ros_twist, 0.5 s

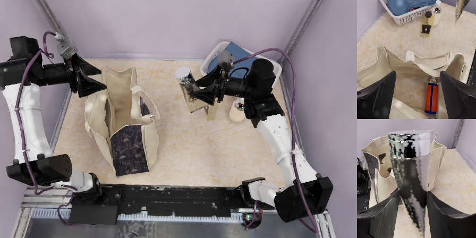R 274 -80 386, 20 98 -1, 98 -20 -2, 42. L 291 224 412, 40 -87 -27, -89 -44 8, 66. Camera -159 -41 965, 48 2 -88, 2 -100 -1

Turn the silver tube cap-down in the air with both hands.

right_twist: {linear: {x: 0.000, y: 0.000, z: 0.000}, angular: {x: 0.00, y: 0.00, z: 0.00}}
right_gripper: {position: 0.000}
left_twist: {linear: {x: 0.008, y: -0.117, z: 0.024}, angular: {x: -0.14, y: -0.20, z: -0.45}}
left_gripper: {position: 0.078}
